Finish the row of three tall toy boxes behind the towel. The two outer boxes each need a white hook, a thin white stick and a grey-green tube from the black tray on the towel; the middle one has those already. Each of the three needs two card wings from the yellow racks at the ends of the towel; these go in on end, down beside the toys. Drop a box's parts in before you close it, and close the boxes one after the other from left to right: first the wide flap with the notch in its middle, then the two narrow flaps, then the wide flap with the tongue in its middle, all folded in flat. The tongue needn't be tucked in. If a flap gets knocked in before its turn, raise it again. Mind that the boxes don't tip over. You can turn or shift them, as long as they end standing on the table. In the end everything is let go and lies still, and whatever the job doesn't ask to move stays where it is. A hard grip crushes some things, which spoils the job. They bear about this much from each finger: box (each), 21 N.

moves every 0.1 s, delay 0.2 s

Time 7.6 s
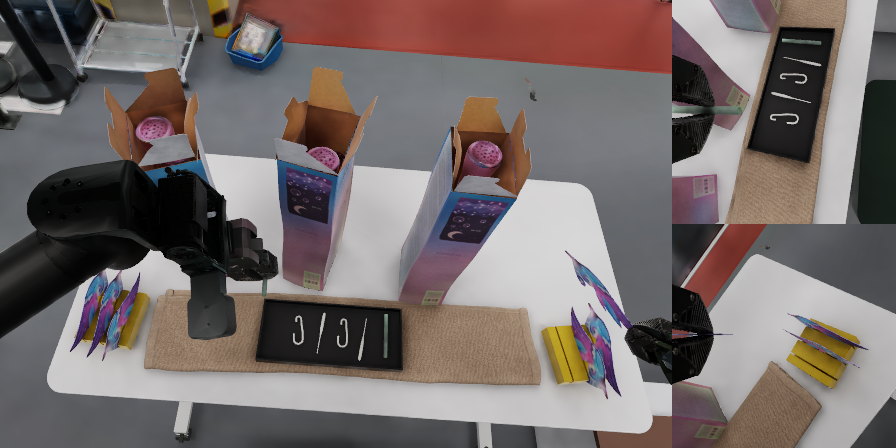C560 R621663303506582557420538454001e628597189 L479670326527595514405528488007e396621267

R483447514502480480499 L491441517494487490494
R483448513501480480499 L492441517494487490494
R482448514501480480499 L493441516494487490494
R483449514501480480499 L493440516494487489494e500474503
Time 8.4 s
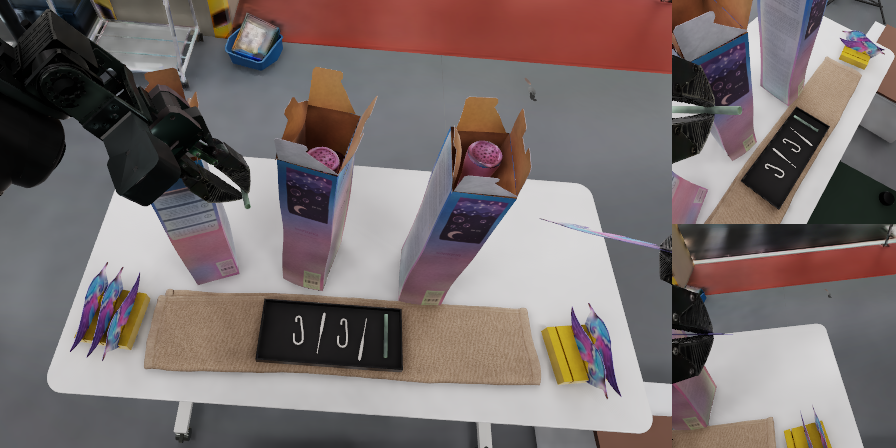C560 R608617316515573566495567426001e628586198 L474622336551586508429547448007e396604270

R484448515502481481499e496480511 L487447519492484487494
R488446514501482480499 L485451520491483485494
R484450516501481480499 L482462521491483485494e498483496
R481453519502480481499e464425485 L481471522491484485494e496486495
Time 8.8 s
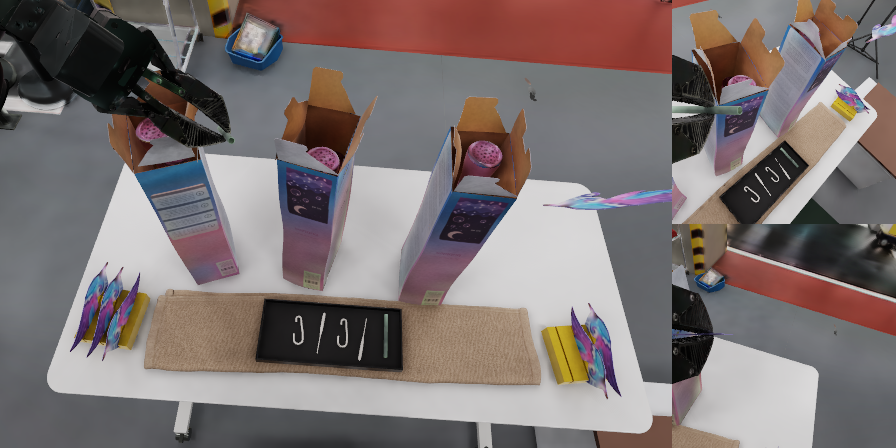C560 R602597321517568571535563431001e625576200 L470601343564576510451550429007e397597270

R479458519501481481499e428384464 L476483523490483486494
R482458519501483476499e411388476 L475490524490483486494
R475468523500482475499e413417500 L474496524490483486494
R471478526500482477499 L473501524490483485494
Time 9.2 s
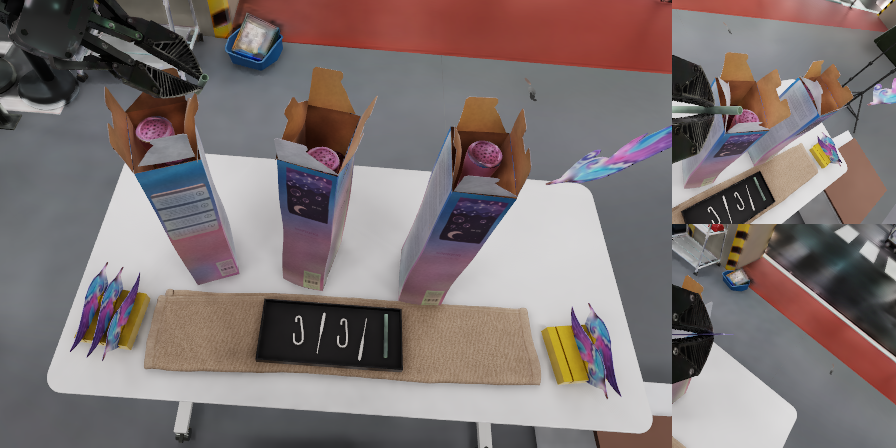C560 R592579330511562578568552449001e609553199 L463593352576563516479547414007e396595269

R464492530500483478499 L473505524490484485494
R455500534500482479499e423466530 L473507523490484486494
R451509534499483479499e422475533 L475507521491485487494
R455513534500485481499 L476506519492487488494
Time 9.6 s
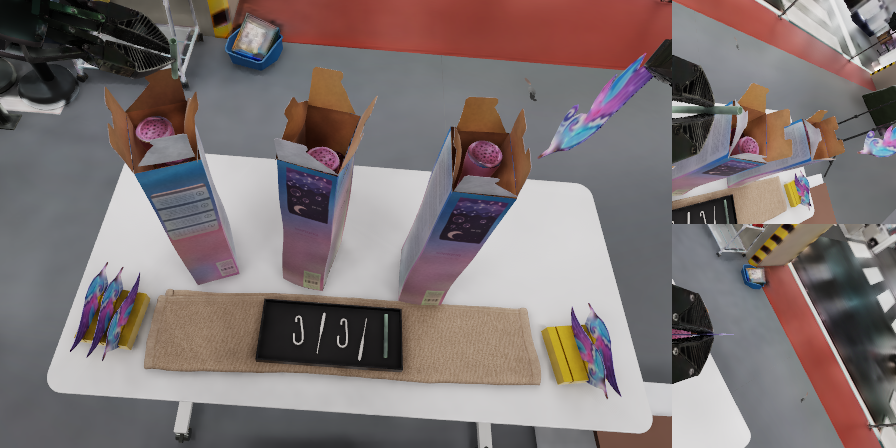C560 R575573342506558581592529472001e580533205 L454594361583550526508535407007e393597267

R465513526500489486499 L481505516493490491494
R473509518500492490499 L485504513494492493494
R487504510500496494499 L492501507497495496494
R496502504 L496501503
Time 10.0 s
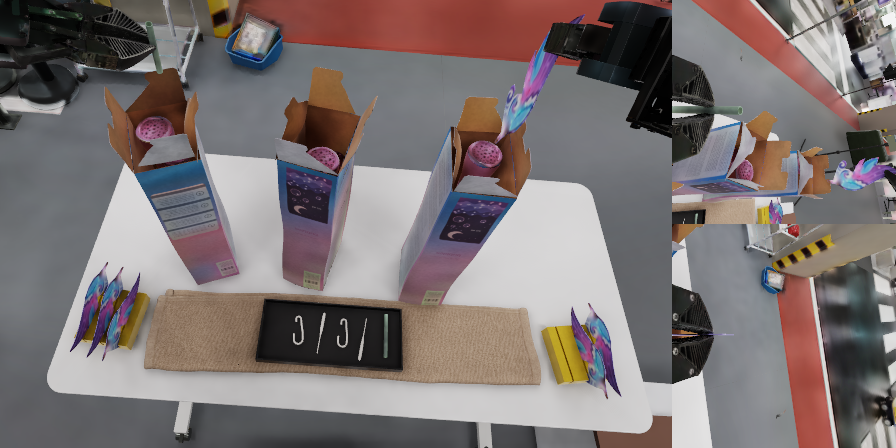C560 R561576353504557582599509488001e561527215 L448595368584542534526523406007e392600266

L498500500
hold
hold
hold
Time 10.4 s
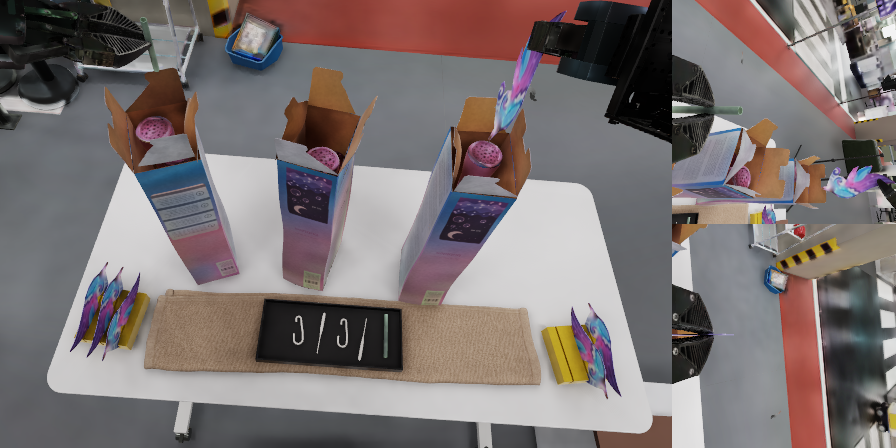C560 R560577353505557582599507489001e558527217 L447596368584541535528522406007e392600266

hold
R503509500500500503499 L499505501500500499494
R506519500500500506499 L500510502499501498494
R511538498500500511499 L500515503499501497494
R513549498500500514499 L499516504498500497494
R510554496499501512499e513502508 L497519504498500497494
R505550497499501509499e506502512 L498520505498500496494
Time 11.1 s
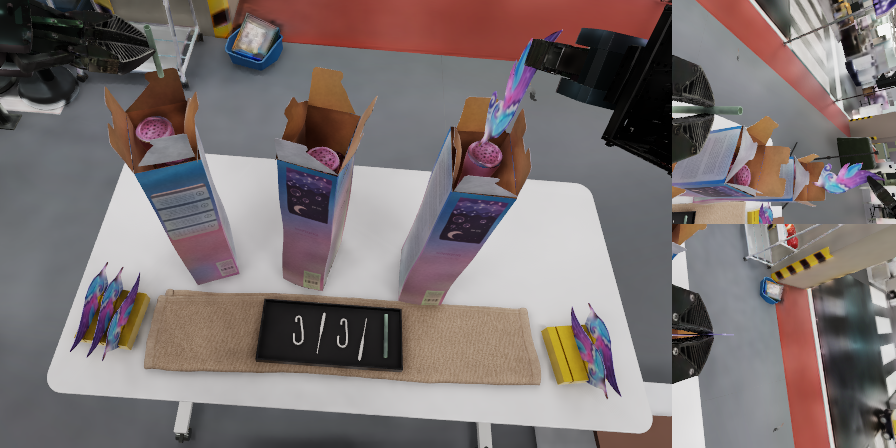C560 R562585354498555583598518491001e562528218 L447599369586539533527520406007e392602267

R501545497499500506499 L498520505498500496494
R500543497499500505499 L498518504498500497494
R498537498499500504499 L498516504498500497494
R498532497499500503499 L499515504498500497494
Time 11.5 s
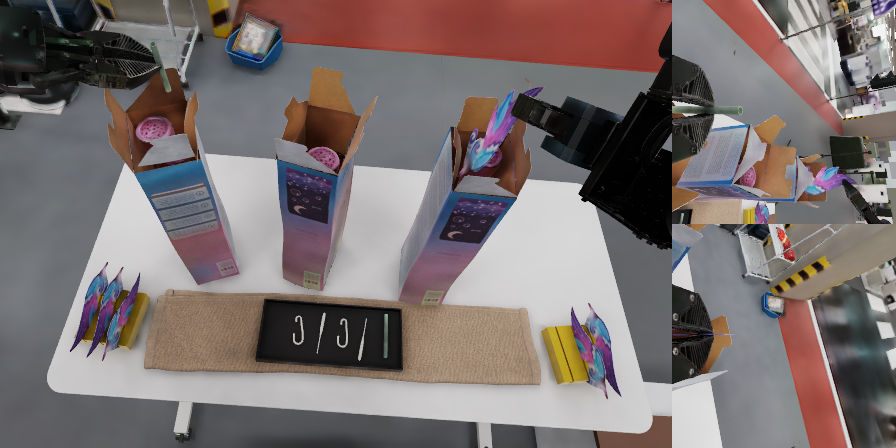C560 R563605354491554584595530491001e566529223 L447607370588536532528516405007e393606267

R499519498499500502515 L499510502499500498518
R499510498499500501515 L499505501499500499518
R500502500500500500513 L499501501500500500515
R500501500500500500506 L499500501500500500506
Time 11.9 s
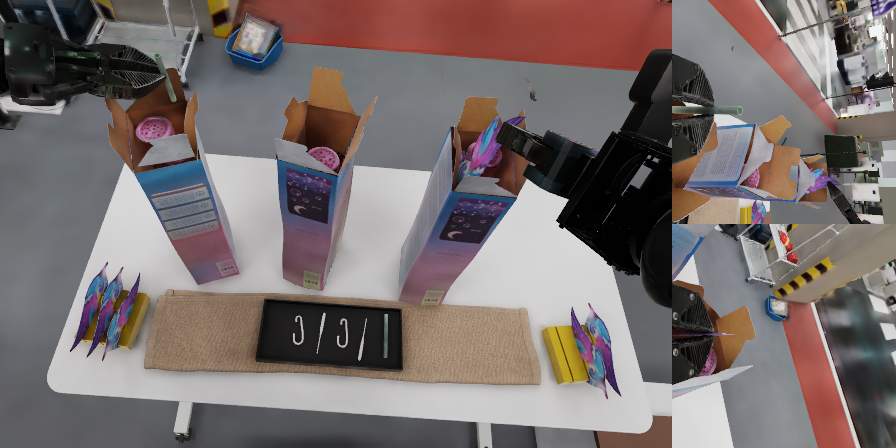C560 R563613353490554584594532491010e568530227 L447611371589534531528514405017e393608267

hold
hold
hold
hold
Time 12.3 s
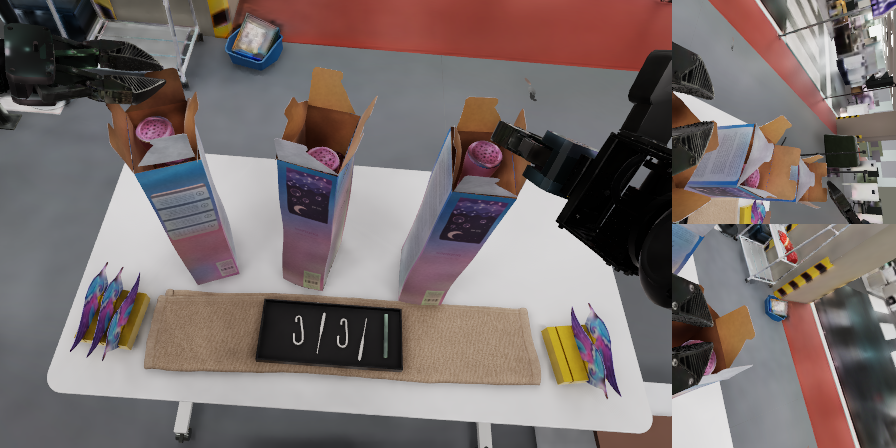C560 R563613353490554584594532490015e568530227 L447611371589534531528514405022e393608268

hold
hold
hold
hold
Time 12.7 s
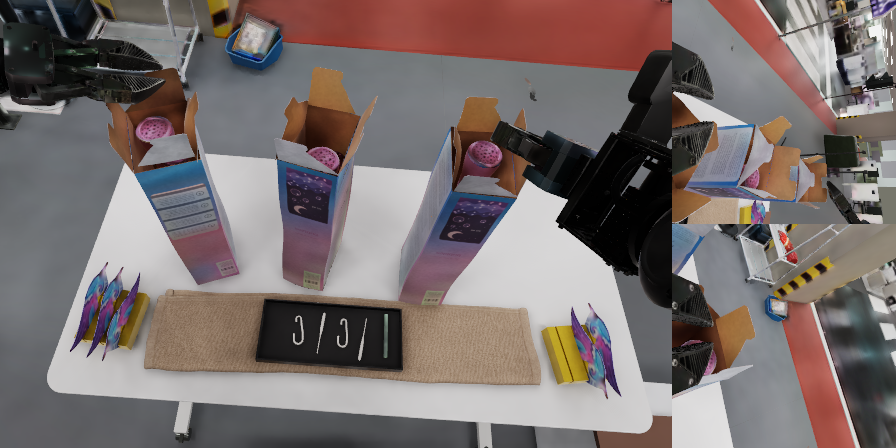C560 R563613353490554584594532491015e568530226 L447611371589534531528514405022e393608268

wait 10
R500490497 L500491497
R500480494 L500482495
R513480488499507506500 L511481484502502503500
R524488482498514513500 L521485474504505505500
R532504479497517517500 L531494465505508507507
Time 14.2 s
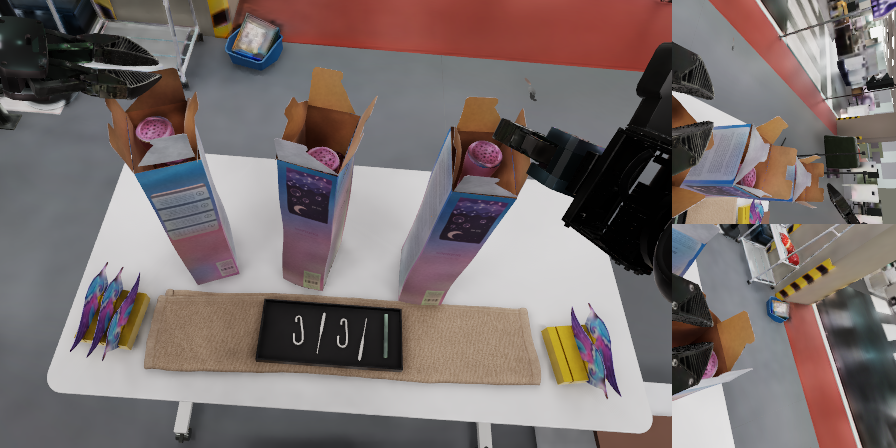C560 R564609351491555583593535487015e569529222 L447607369588535531528515405022e392607266

R534515479497518518500 L536502462504508509506
R535521478497519519500e534508485 L540509459505509510509
R534520478496519519500e536511484 L541513458506511511506
R532521478496519520500 L539522458506512513507
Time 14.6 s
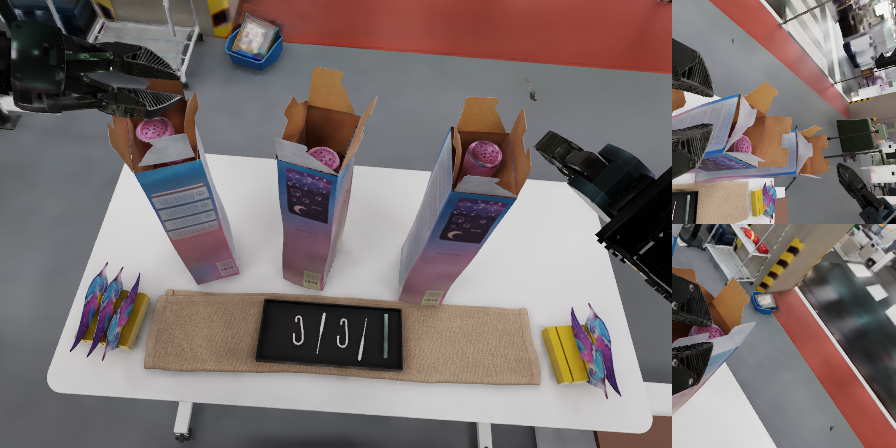C560 R577613342498556583574556464015e577530215 L460605355587543525516524404028e387607261

R533520479497519519500 L538526460507512514505
R533524478496519519500 L533533464508514515505
R532526479496519519500 L529539468509515516500e502510502
R530528479497519519500 L523545473508515516500e504512504
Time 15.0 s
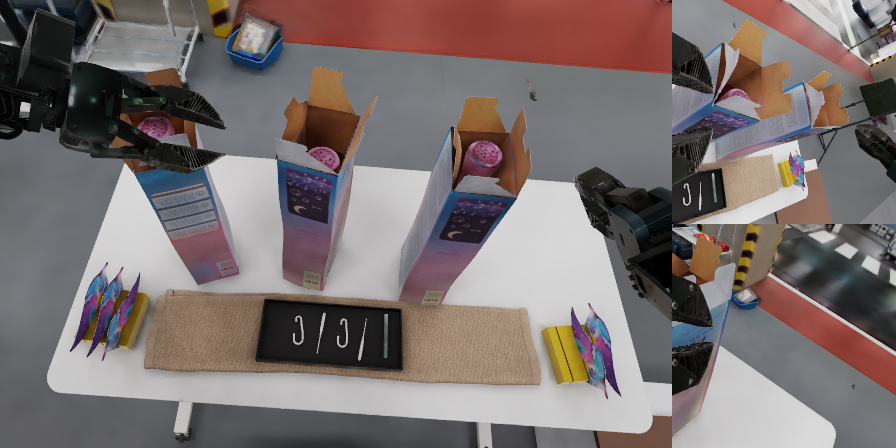C560 R588621334503560580547570446015e587534210 L472613342582555518497534406034e384608258

R529530479497519519500e528516491 L522546476508516516500
R528533479496519520500e529519491 L517549480508515516500
R527535479496519520500 L515550482508516516500
R527536479496519519500 L512552483508516516500
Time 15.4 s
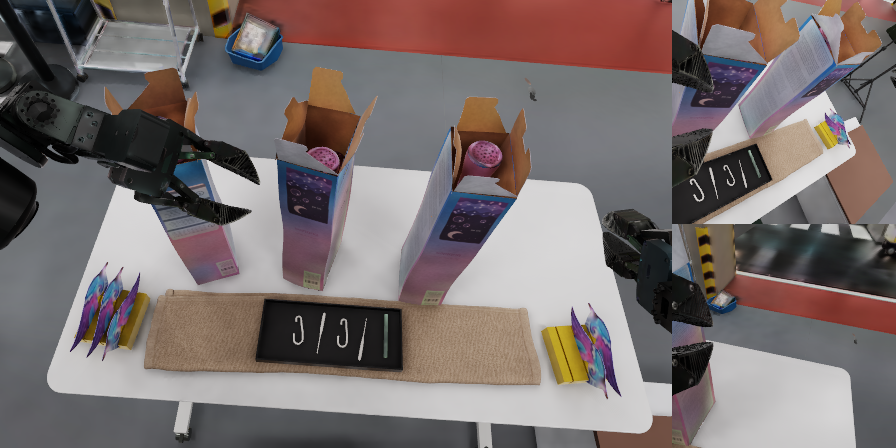C560 R601634325508565575505575434015e597540206 L480632332568572511466544417036e386611260

R526538479496519519500 L511552485508515516500
R525540480497520519500 L510553485508515516500
R525542480497520519500e527526495 L510553485508516516500
R524543479496519520500e527528495 L509553485508516516500e512516509
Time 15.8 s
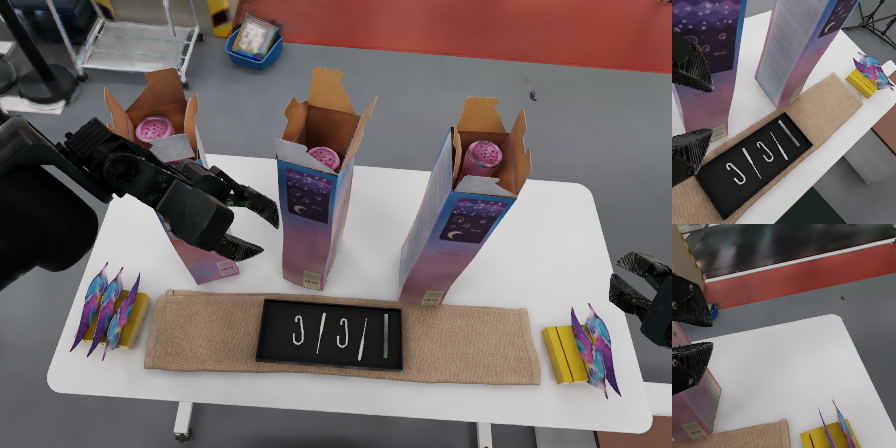C560 R611649316509571570467569435015e606547205 L484653328551585509440543432036e390615263

R524543480497519520500 L510552485507515516500e514517509
R524543480497519519500 L511552484507515515500
R524545479496520520500 L510552484508516516500
R524544480496520520500 L509552484508515516500
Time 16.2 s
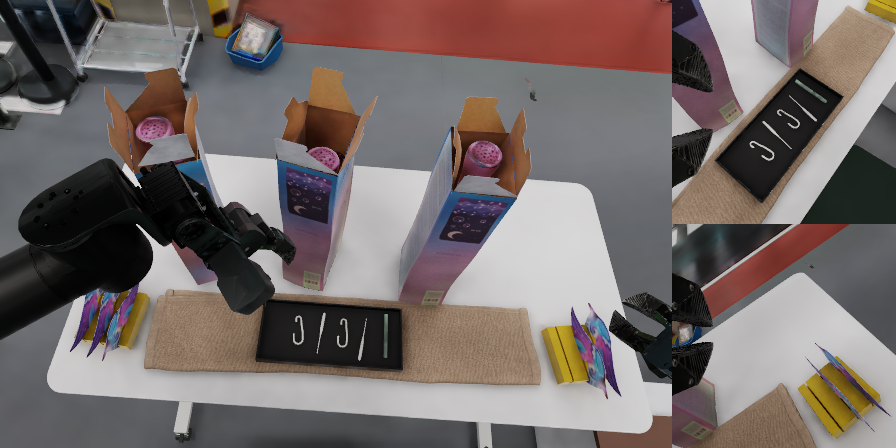C560 R620667308506576565433552446015e615557203 L486673325532594513419535452036e395620266

R524545479496519519500 L510552484507515516500
R524545479496519519500 L510550484506515515500
R525545479496519519500 L509548485506514514500
R523540481497517517500 L505544488506512513500e519519506
